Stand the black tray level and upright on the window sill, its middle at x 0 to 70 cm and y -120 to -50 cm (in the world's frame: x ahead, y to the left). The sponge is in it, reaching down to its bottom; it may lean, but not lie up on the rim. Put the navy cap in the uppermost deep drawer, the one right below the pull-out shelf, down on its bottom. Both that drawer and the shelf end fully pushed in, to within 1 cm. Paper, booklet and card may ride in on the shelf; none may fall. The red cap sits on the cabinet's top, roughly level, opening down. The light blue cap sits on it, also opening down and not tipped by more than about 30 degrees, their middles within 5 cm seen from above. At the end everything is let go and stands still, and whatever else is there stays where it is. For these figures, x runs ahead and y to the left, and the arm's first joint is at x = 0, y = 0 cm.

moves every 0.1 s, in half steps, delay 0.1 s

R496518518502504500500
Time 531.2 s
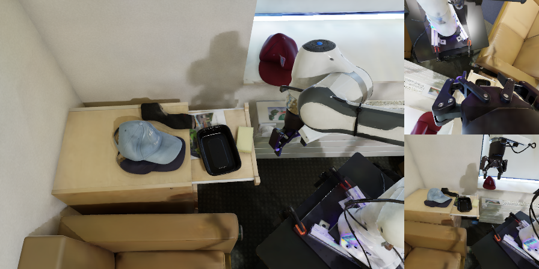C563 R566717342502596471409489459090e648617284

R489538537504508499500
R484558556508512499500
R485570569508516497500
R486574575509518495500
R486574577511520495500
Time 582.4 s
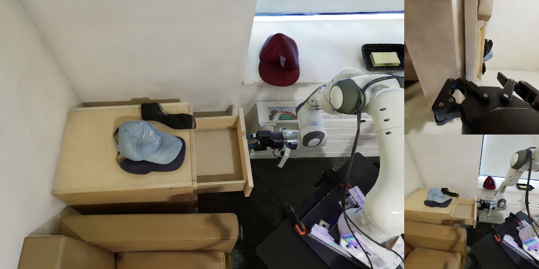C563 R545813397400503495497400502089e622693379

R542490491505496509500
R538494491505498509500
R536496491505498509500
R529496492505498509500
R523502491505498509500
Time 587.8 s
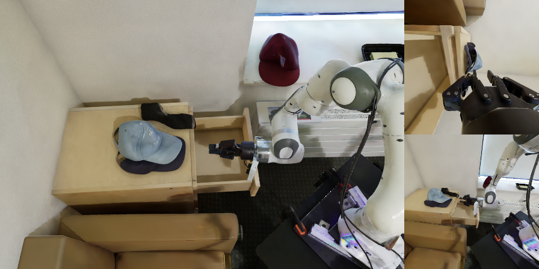C563 R505783375400504507496400501039e607666368

R451502489500510498500
R451508502500510498500
R448510509500512498500
R448512511500510498500
R458514511500510498500
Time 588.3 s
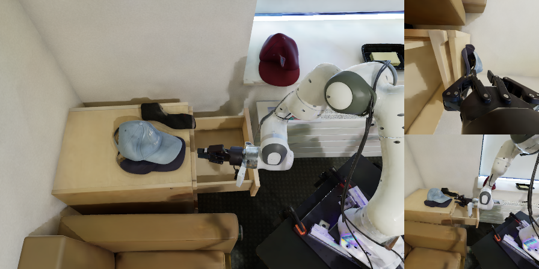C563 R494782370401505510495400501039e602666366

R466514516502508500500
R473514519502508500500
R479514523500508500500
R481514524500508500500
R481514522500506498500
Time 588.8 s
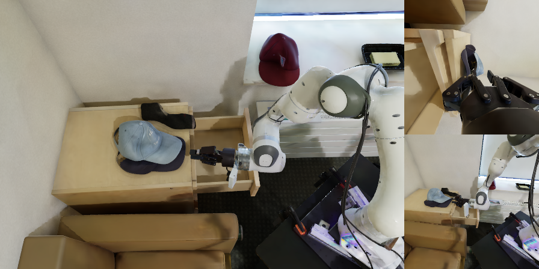C563 R488783369401505511495400501039e598669366

R481512520500506498500
R481512520500506500500
R485510518500506500500
R492510517500506500500e487506494
R498508516498506500500
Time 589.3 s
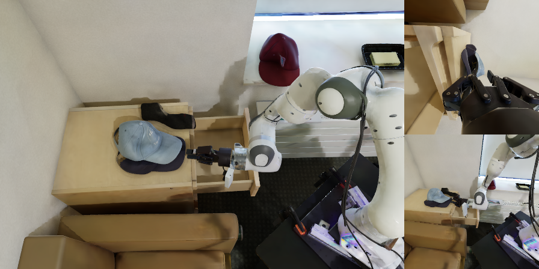C563 R484784370401505511495400500039e597671365

R502508516498506500500
R504506519500506500500
R505506521500506500500
R504506517
R503504510
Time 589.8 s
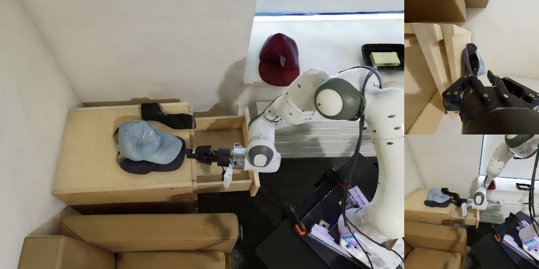C563 R484785371401505513495400500039e596671365

hold
hold
R500496500
R500496500
hold
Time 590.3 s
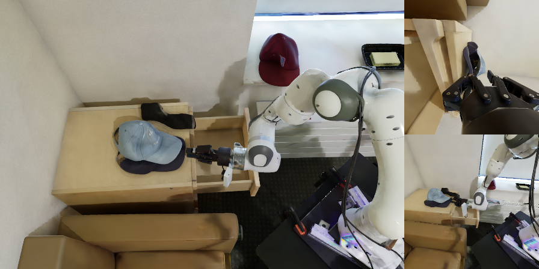C563 R484786372401505514495400500039e595671365

hold
hold
hold
R482498500
R462496501498502500500
R451498502
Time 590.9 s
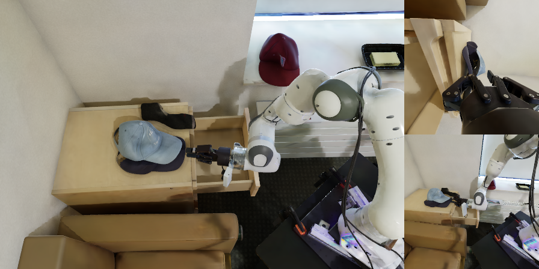C563 R484785373401505514495400501039e595672365

R446500499
R446504499
R449508503
R453508506
R455508508
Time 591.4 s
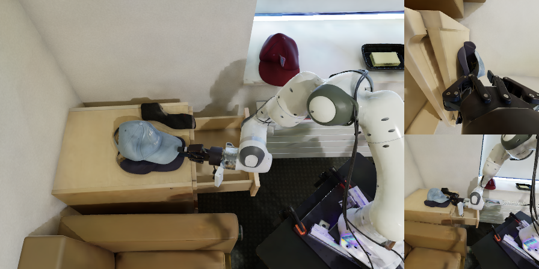C563 R475784373401503514497400501039e591673363

R467510506
R477510503
R488510502
R492510501
R494508501499500494460
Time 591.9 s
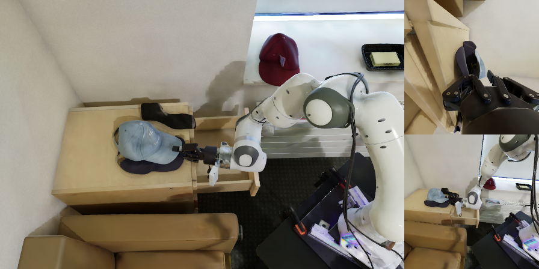C563 R471784373401503514497400501039e589675362

R496504501499500496460
R498502502500502498463
R500500502500502500474
R504500503500502500485
R504500503502500500492
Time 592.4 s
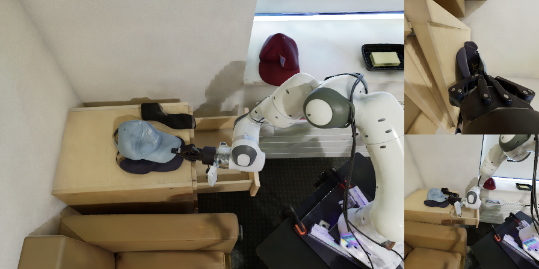C563 R470785373401505514495400502006e589675362

R504500503
hold
hold
hold
hold
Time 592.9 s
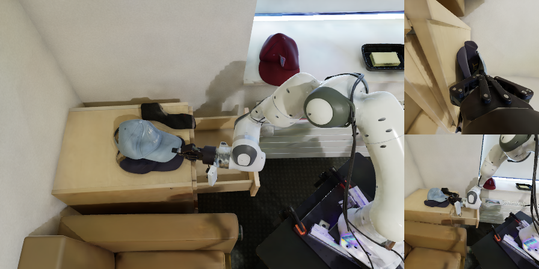C563 R470785374401505515495400502002e589676362

hold
hold
hold
R503480496499500504498
R502462498501500506498
R506440497501500508498
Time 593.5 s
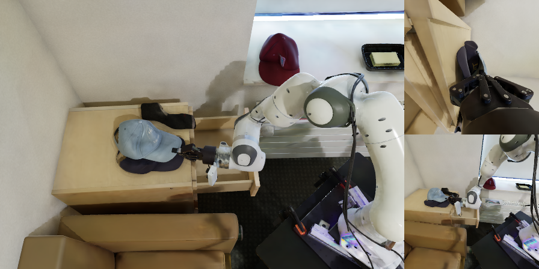C563 R470785374401505515495400501002e590675362

R515422496501498510498
R531398492501498508498
R548380488501498508498
R552382487
R552390485e535388462
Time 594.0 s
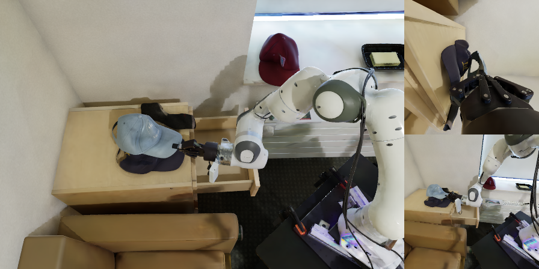C563 R472774374401502515498400500002e594669363

R540420485e521414464
R528444488
R517462490
R513472496495502505498
R510476501495504505498
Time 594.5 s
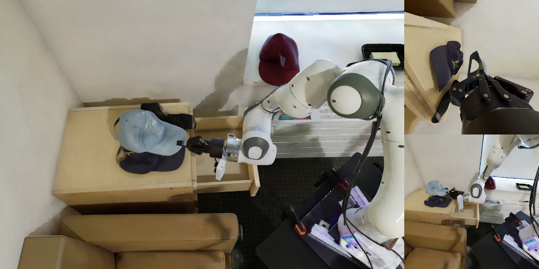C563 R476765372401502513498400498002e598659360

R508476503495504505498
R507480505496502503498
R506484503
R502490500
R498496498
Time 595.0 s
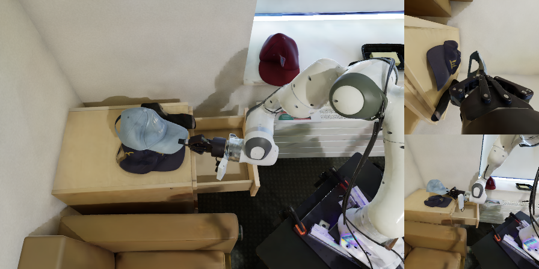C563 R478762373401500515500400500002e598657359

R495502495
R497504496
R498506498
R500506502
R499504504
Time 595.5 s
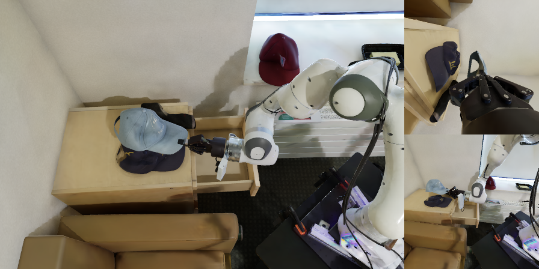C563 R478762372401500514500400500002e597655358

R499504504
R498504502
R498504502
R498504502
R498504502
R498504502
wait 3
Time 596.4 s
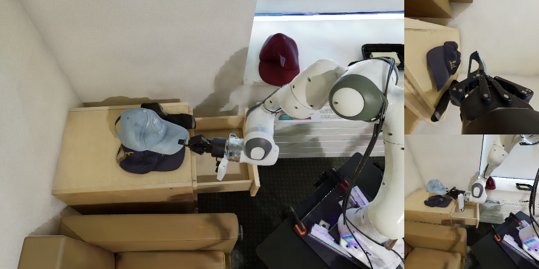C563 R478762372401500514500400501002e597656358

hold
hold
hold
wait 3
R529496506500498500498
R559494512500494500498
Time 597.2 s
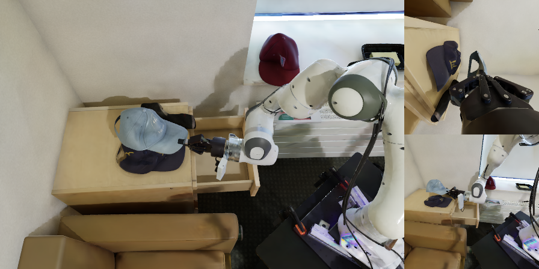C563 R478763373401500515500400501002e598656358

R557494510
R577490514500492500498
R587486514500490500498
R599480511498488498498
R586480507498490498498
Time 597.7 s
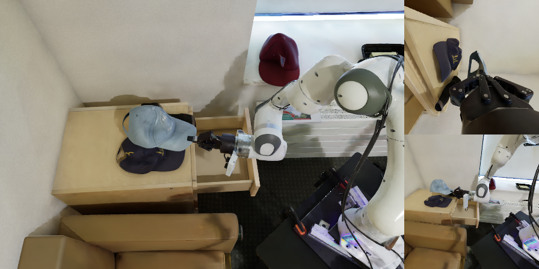C563 R488763377401499512501400499002e603655361

R588476508498490498498
R590476506498488498498
R598476507498486498498
R584478505498490498498
R587476510496490497498
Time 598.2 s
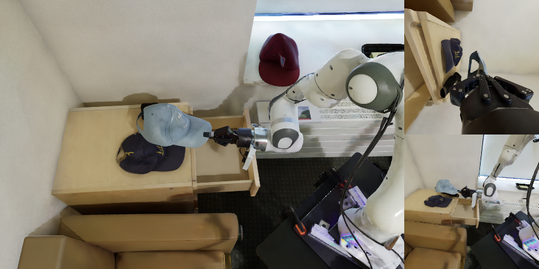C563 R503762380400499506501400499002e610652362

R590476508496490497498
R598476509496488497498
R584478509498490498498
R585476511498490498498
R589476510498490498498e525464477
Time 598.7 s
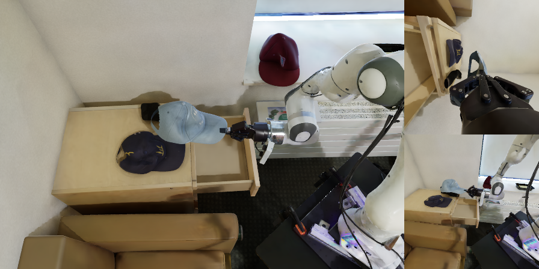C563 R517761384400499501501400499002e617648362

R595476513496490497498
R580478509497492496498
R581476513496494497498
R585472513498494498498
R595472517498494498498
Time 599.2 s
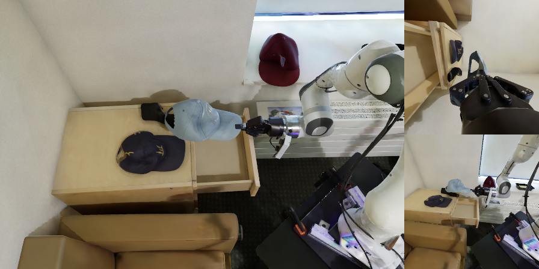C563 R532760387400499497501400499002e622646361

R581474515
R582474517
R584472517
R590472518
R577472516
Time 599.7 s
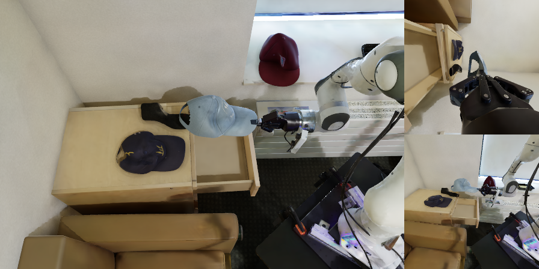C563 R547758391400499495501400499002e628644361

R578472520496502497498
R582470523496504497498
R590470524
R576472520498504498498
R577470524498506500498
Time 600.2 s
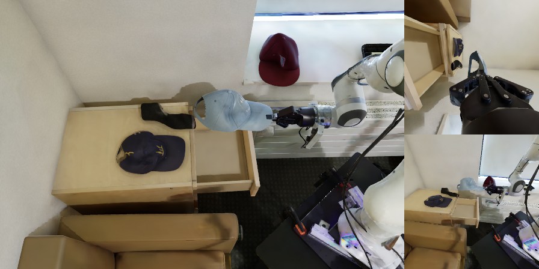C563 R561756396400499498501400499002e634643360

R579468527498506500498
R587468528498506500498
R573470526498506498498
R577470530498508498498
R578468533498510498498
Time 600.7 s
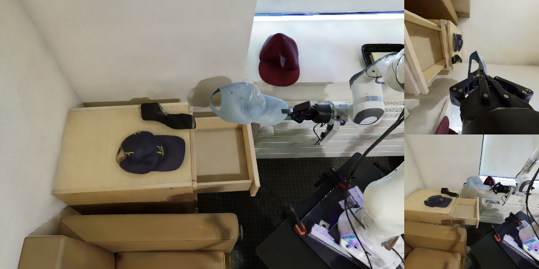C563 R575754401400499503501400499002e640642359

R586466536498510498498
R573470530498508500498
R576468532498512500498
R578468535498514500498
R586466538498516500498
